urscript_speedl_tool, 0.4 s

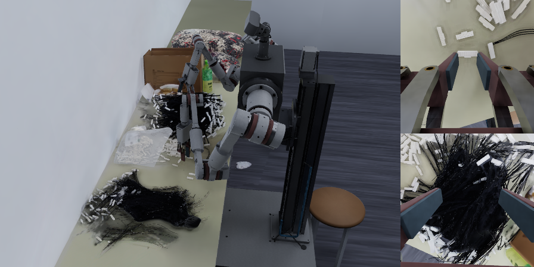R -95 1119 1991, -29 96 4, -50 -19 85, 78. L -73 1244 1622, -1 100 0, 58 0 81, 28. Camera 1288, 0 56 83, 100 0 0

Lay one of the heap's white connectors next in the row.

speedl(in_tool([0.000, 0.000, 0.000, 0.00, 0.00, 0.00]), a=5) # right
rq_move(0) # right
speedl(in_tool([-0.115, -0.038, -0.012, -0.01, 0.00, 1.61]), a=5) # left
rq_move(181) # left
